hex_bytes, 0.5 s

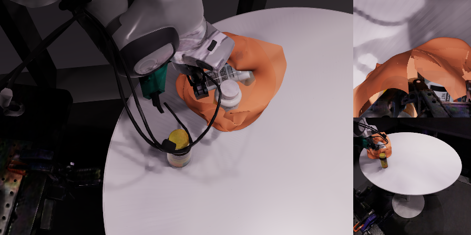R 49 770 431, 19 98 5, -24 0 97, 43. Camera 801, 0 91 41, 100 0 0

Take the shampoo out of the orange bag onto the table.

7407FC3E881173C80FF79
